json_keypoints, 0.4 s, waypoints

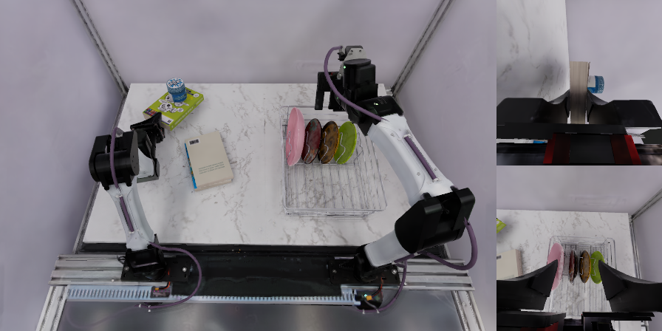R 431 -214 290, 86 3 -51, 3 -100 -1, 84. L 520 369 86, 98 18 -13, 12 3 99, 29. Camera -172 16 928, 51 2 -86, 1 -100 -2
{"right": {"points": [328.0, -217.0, 351.1, 429.8, -161.9, 290.2, 432.5, -265.9, 289.6]}, "left": {"points": [402.5, 347.9, 100.9, 522.6, 369.7, 109.8, 516.7, 368.2, 61.6]}}

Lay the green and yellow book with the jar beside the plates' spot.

{"right": {"points": [328.0, -217.0, 351.2, 429.8, -161.9, 290.4, 432.6, -265.9, 289.8]}, "left": {"points": [424.1, 341.6, 106.2, 538.9, 376.2, 117.3, 539.1, 376.2, 97.3]}}
